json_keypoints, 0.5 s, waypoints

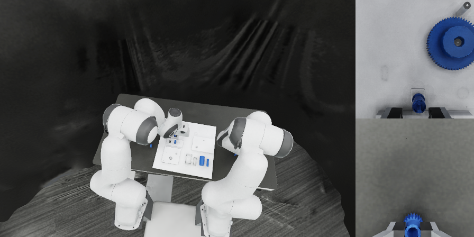R 389 -375 26, 0 0 -100, -8 -100 0, 14. L 434 43 46, -1 1 -100, -9 -100 -1, 24. Camera -155 -14 1215, 53 3 -85, 10 -100 2
{"right": {"points": [389.0, -375.1, 146.1, 390.5, -358.4, 26.0, 387.7, -392.5, 26.1]}, "left": {"points": [434.6, 41.7, 165.8, 431.7, 20.7, 45.6, 435.5, 64.6, 46.0]}}

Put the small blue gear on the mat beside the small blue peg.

{"right": {"points": [389.1, -374.8, 146.1, 391.3, -350.5, 26.0, 387.2, -399.9, 26.2]}, "left": {"points": [439.8, 38.9, 156.3, 438.1, 17.3, 36.3, 441.8, 61.1, 36.4]}}
